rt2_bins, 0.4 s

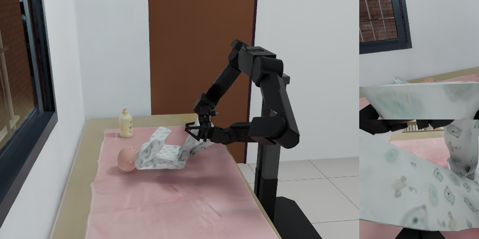R 276 172 99, 14 94 -30, 99 -15 -2, 0. L 372 269 237, 96 -19 23, -17 -98 -11, 69. Camera 583 1779 832, -11 -93 -34, -99 11 0

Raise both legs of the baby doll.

0 133 126 129 128 127 127 255 121 129 117 127 121 130 179
